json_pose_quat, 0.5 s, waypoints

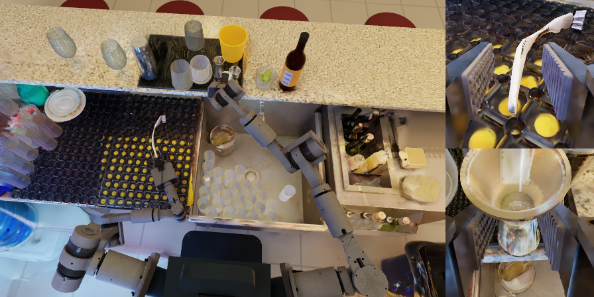R 701 25 689, 74 -4 -67, -6 -100 0, 32. L 482 338 422, 83 48 -29, 50 -87 1, 35. Camera 20 -3 1602, 39 2 -92, 7 -100 1
{"right": {"position": [0.701, 0.025, 0.689], "rotation": [0.011, 0.913, -0.028, 0.406], "gripper": 0.032}, "left": {"position": [0.482, 0.338, 0.422], "rotation": [0.151, -0.775, -0.210, -0.576], "gripper": 0.035}}

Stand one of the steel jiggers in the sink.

{"right": {"position": [0.691, 0.027, 0.705], "rotation": [0.011, 0.914, -0.027, 0.405], "gripper": 0.025}, "left": {"gripper": 0.036}}
